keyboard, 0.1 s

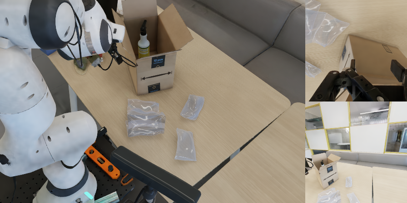R -159 777 864, 15 94 30, -58 -16 80, 68. Camera 1098, 0 78 62, 100 -1 0

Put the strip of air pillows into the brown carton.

> d3 f10 s5 e2 j1
